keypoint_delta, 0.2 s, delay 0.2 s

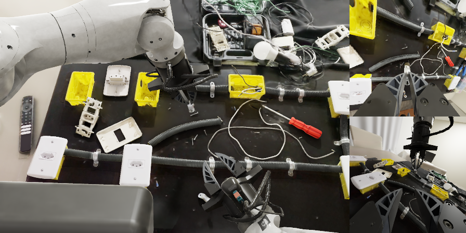R 91 680 272, -43 27 86, 81 -32 50, 30. L 37 672 438, 30 95 -8, 95 -29 15, 13. Camera 819, 0 86 50, 100 0 0

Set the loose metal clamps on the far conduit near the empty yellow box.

R516477494496562455493565476 L501515518467508555479500564
